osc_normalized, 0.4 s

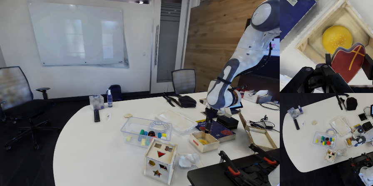R 455 -51 126, 0 0 -100, -74 68 0, 50. Camera -152 611 664, 90 -28 -35, -29 -96 2

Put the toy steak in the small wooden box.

[0.003, -0.022, -0.327, 0.000, 0.000, 0.000, 0.77]
